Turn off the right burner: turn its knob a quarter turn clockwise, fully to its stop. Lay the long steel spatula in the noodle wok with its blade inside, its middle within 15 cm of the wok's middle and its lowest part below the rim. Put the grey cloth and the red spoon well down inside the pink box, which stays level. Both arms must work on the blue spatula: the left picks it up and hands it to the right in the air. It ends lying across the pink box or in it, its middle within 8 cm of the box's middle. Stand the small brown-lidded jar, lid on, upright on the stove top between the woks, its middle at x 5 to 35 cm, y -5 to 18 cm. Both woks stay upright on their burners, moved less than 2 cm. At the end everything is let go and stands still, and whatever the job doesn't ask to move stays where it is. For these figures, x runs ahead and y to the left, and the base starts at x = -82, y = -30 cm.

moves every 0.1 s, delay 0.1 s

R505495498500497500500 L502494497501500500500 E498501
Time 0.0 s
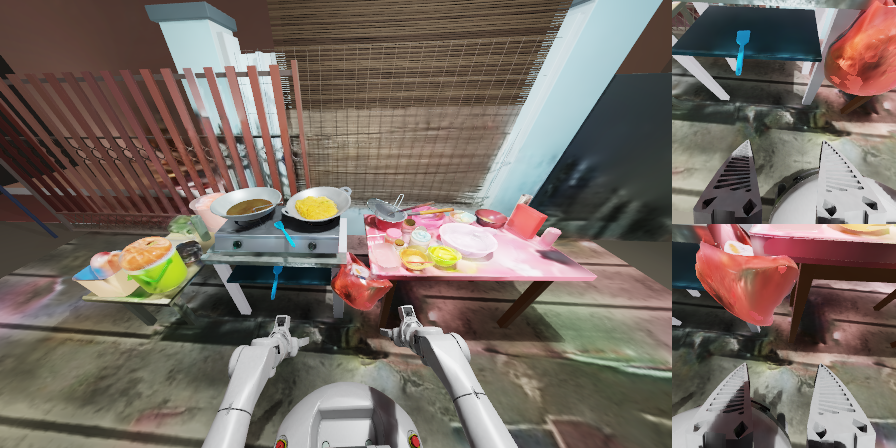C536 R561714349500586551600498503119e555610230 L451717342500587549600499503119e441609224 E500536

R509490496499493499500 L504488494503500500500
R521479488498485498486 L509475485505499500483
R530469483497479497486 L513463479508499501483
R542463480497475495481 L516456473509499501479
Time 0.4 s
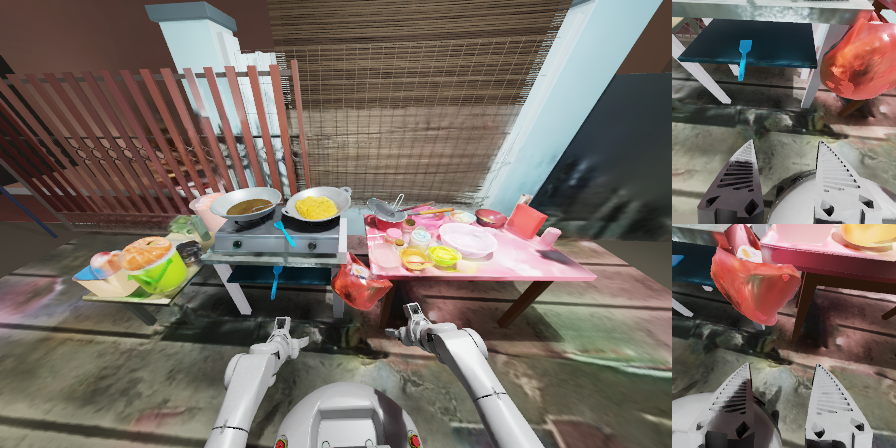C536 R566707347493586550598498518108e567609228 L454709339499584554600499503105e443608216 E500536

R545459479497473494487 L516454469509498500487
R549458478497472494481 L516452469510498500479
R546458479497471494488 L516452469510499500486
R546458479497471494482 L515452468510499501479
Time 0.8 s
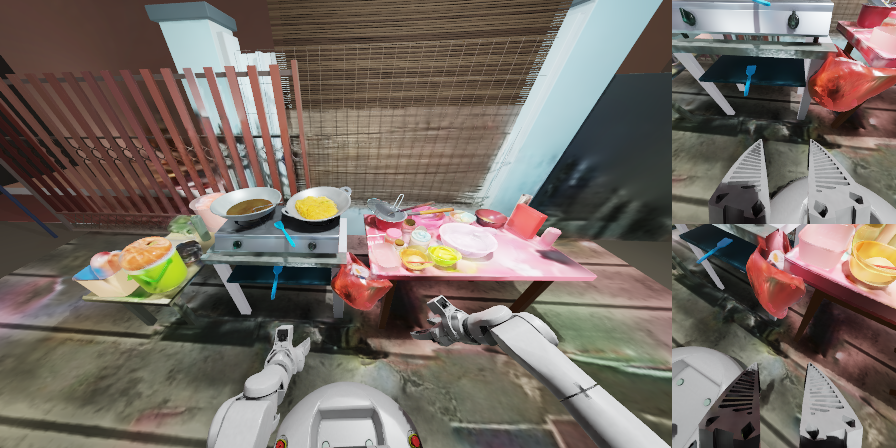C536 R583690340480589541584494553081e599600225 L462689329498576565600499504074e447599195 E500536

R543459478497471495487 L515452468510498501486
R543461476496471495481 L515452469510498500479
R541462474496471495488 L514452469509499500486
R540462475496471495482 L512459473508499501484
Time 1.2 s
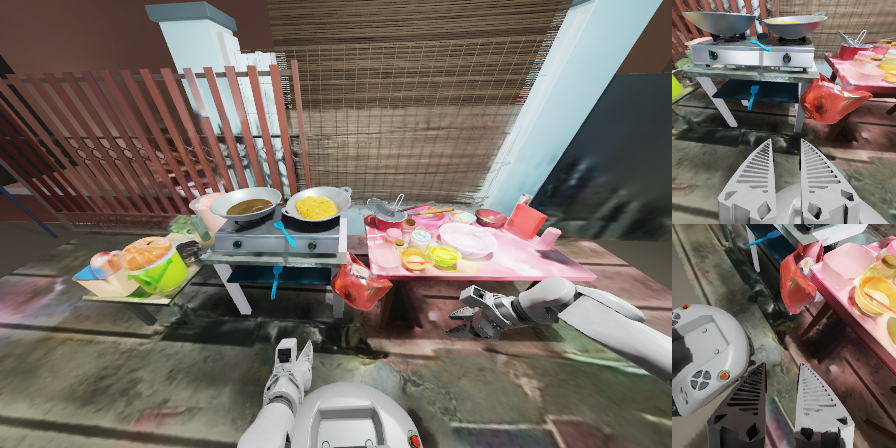C536 R600672334472591529556491583055e622580227 L469669318496565576600499506044e449585177 E500536

R540463474495472495487 L510466477507499501491
R537468479496476495486e518466511 L507477484505499500493
R531473483497479496492e514470511 L504485489503499500500
R519483485497486498493 L501492495
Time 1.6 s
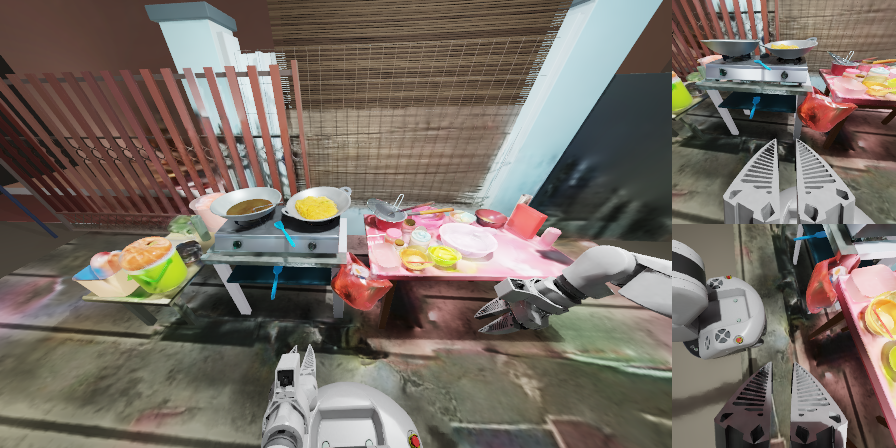C536 R616657326470594514522493597033e630567231 L474657310494558581600499507029e447574168 E500536

R512489492499491499500 L500496499
R505494496500496500500 L499497501
R502497499e502493501 L499498501
Re502493500 L499498501
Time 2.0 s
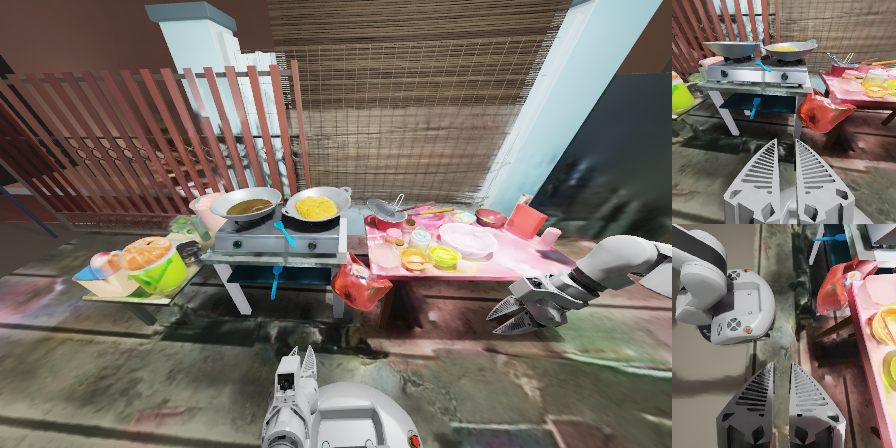C536 R620653324470595509511494599028e632563233 L474656309494558581600499508028e447573167 E500536

L499498501
hold
R499498502
R500498502
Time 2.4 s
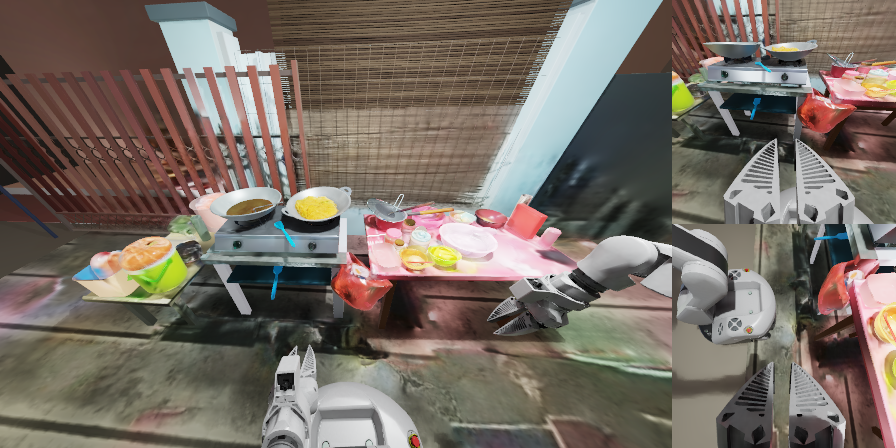C536 R620653323470595508511495599028e632561233 L474656309494558581600500508028e447573167 E500536

R500499501
B505501498
B510502498
B515503498
B518504498
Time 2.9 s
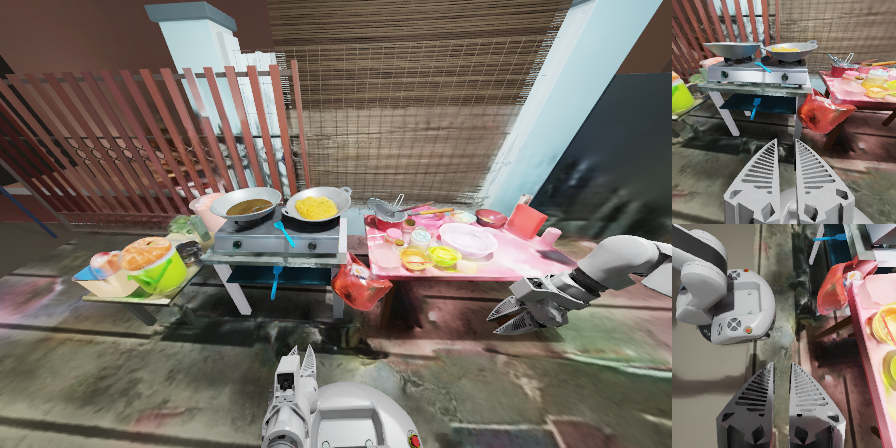C536 R620653324470595509511494599028e632561233 L474655310494558581600500508028e447573168 E500536

B520505497
B521506497
B521507497
B521507498
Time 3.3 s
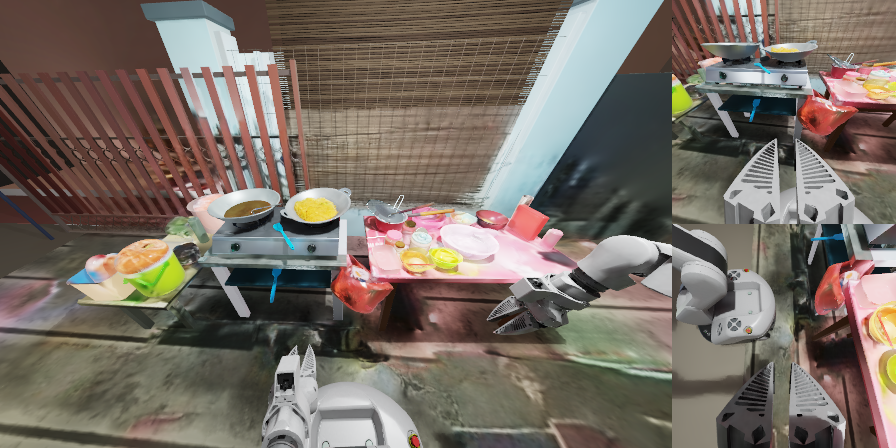C535 R618652325470595509512494599028e629560234 L471654313495558582600500507028e443571171 E500536

B521507498
B521507497
B521506497
B521506497
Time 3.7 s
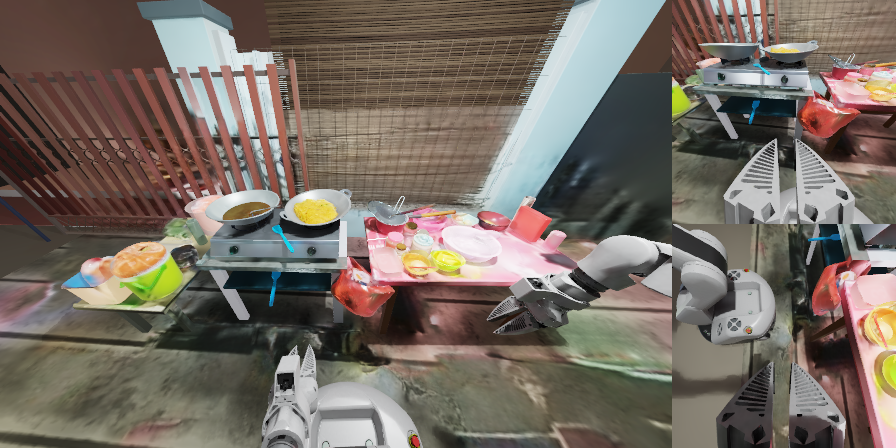C535 R615651323470595509512494599028e626559232 L468653311495558582600500506028e440570169 E500536

B521506498
B521506498
B521507498
B521507497
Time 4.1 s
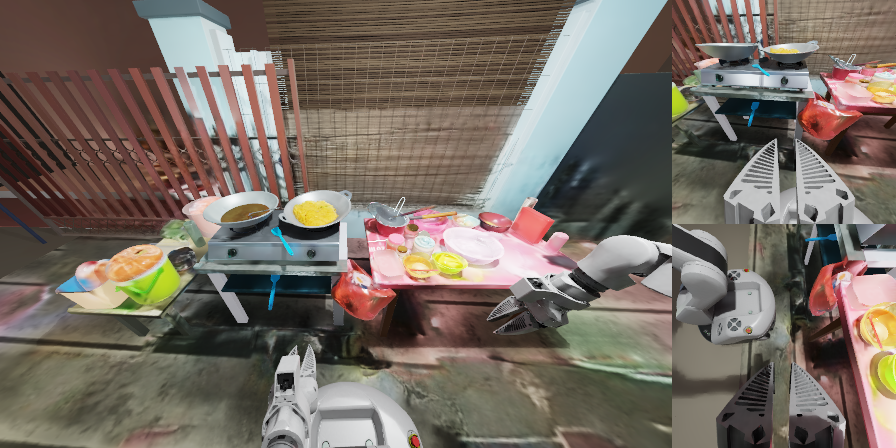C535 R618650326470595509511494599028e630558235 L472652313494558582600500507028e444569170 E500536

B521507497
B521507497
B521507498
B521506498
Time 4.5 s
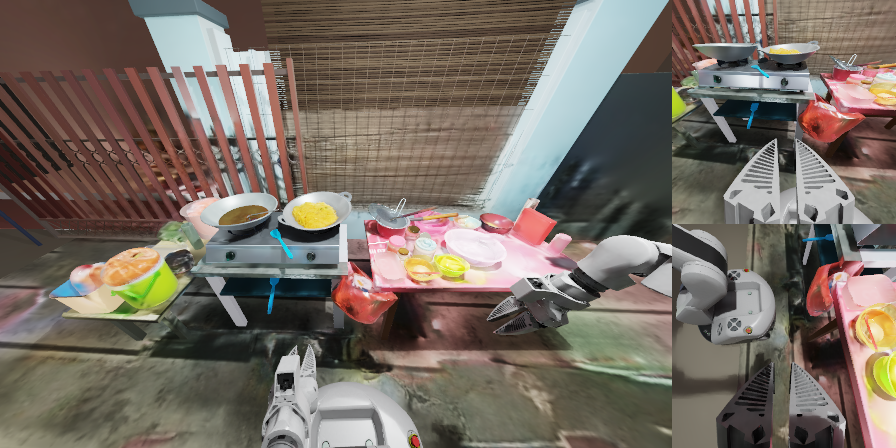C535 R618652325470595509512494599028e629561234 L471655312495558582600500507028e444572170 E500536

B521506498
B521506497
B521507497
B521507497
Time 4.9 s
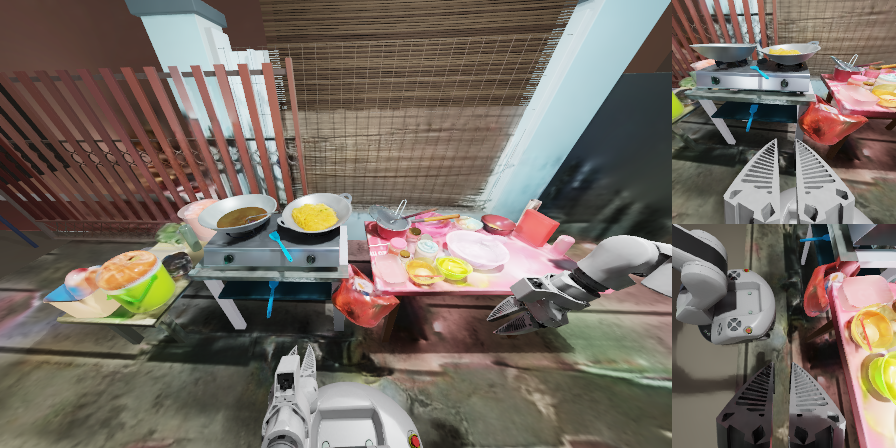C535 R614649324470595509510494599028e627557234 L468651310493558581600500508028e442568167 E500536

B521507498
B521507498
B521506498
B521506498
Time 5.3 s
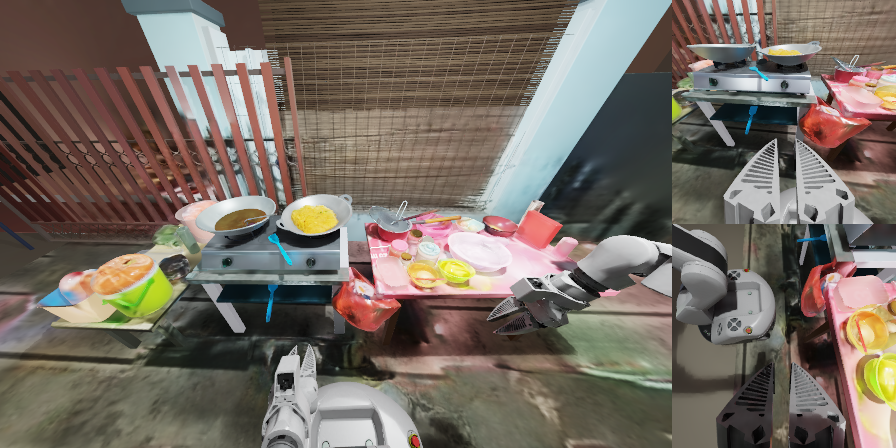C535 R620653323470595509511494599028e632562232 L473656309494558582600500508028e447573166 E500536

B521506497
B521507497
B521507497
B521507498
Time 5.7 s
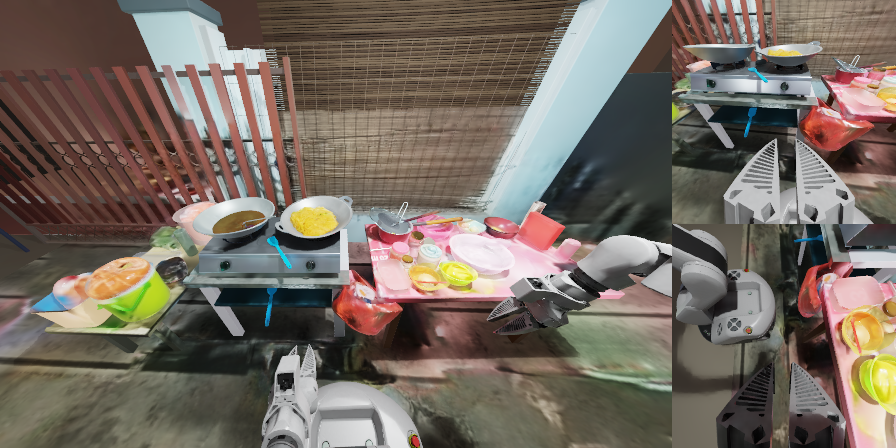C535 R622651321470595509512494599028e633559230 L475653308495558582600500507028e447571166 E500536

B521507498
B521507497
B521506497
B521506497
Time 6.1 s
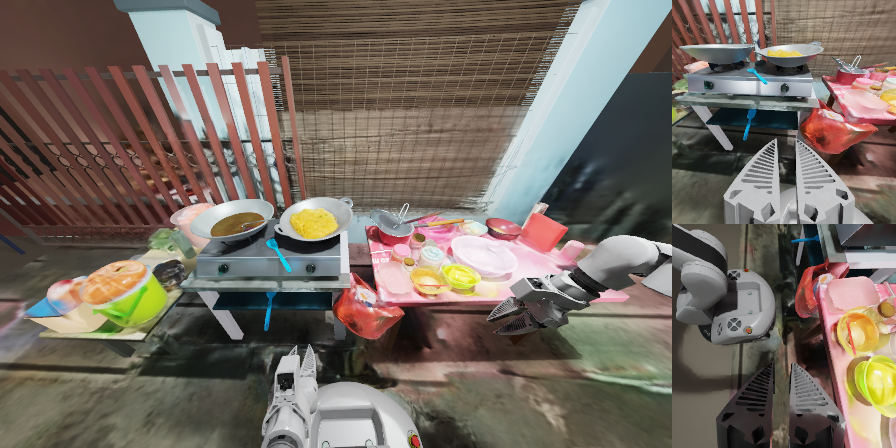C535 R620652323470595509511494599028e632561232 L473655310494558582600500507028e446572168 E500536

B521506498
B521507498
B521507498
B521507497
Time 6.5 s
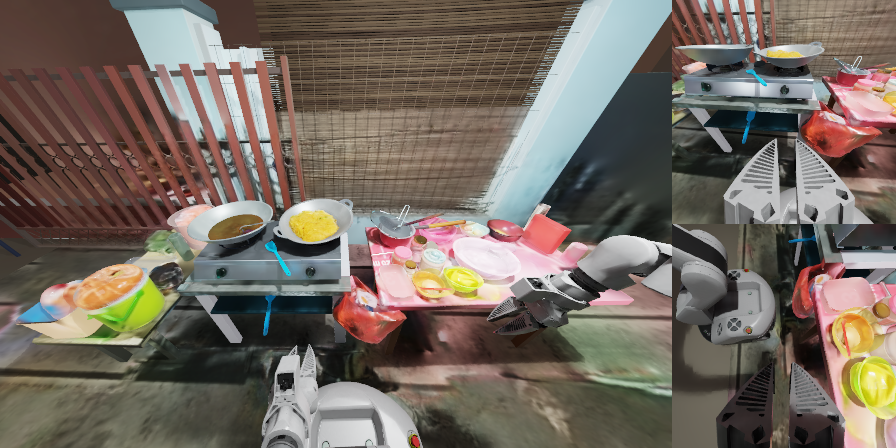C535 R620652323470595509512494599028e631560233 L473654311494558582600500507028e445571168 E500536

B521507497
B521507497
B521506498
B521506498
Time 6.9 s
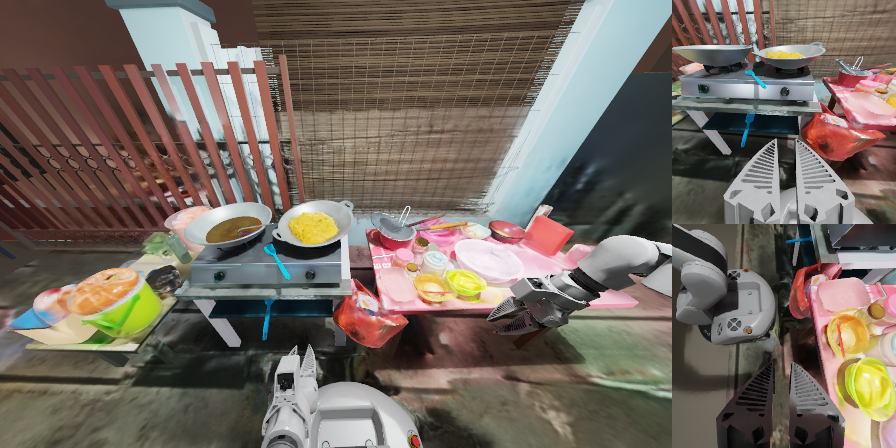C534 R617650324470595509511494599028e629558234 L471652311494558582600500507028e443569169 E500536

B521506498
B521507497
B521507497
B521507497
